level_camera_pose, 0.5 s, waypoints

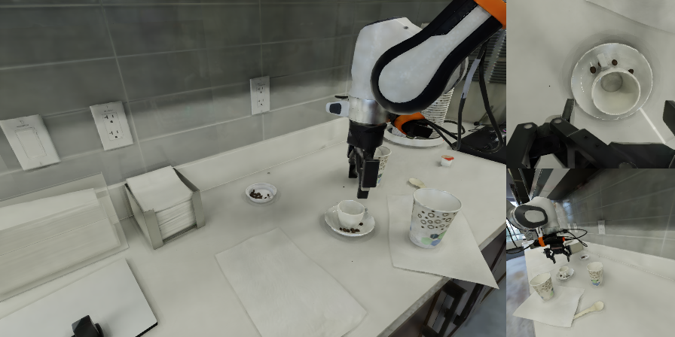R 228 346 531, 0 100 1, -10 1 -100, 88. Camera 456, -2 47 88, 100 5 0
R557587383500600501490501400088

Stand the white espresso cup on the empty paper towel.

R554606381500600500489500401088
